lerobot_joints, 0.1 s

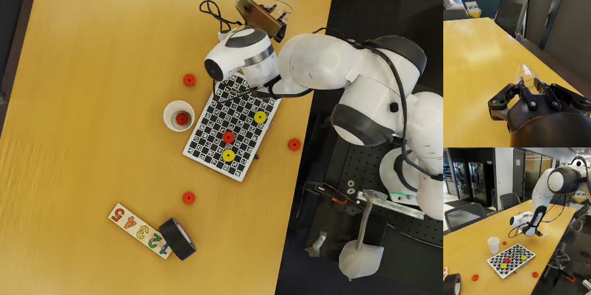R joints -9 41 -5 -107 -64 116 -36, 507 -316 64, -30 -80 -53, -94 35 1, 29. Camera 488 219 1473, 3 -7 -100, -94 -35 0
{"j1.pos": -8.9, "j2.pos": 41.4, "j3.pos": -4.8, "j4.pos": -107.2, "j5.pos": -63.9, "j6.pos": 115.8, "j7.pos": -35.5, "grip.pos": 35}

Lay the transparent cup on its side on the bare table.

{"j1.pos": -9.1, "j2.pos": 41.4, "j3.pos": -4.6, "j4.pos": -107.2, "j5.pos": -64.1, "j6.pos": 115.7, "j7.pos": -35.5, "grip.pos": 24}
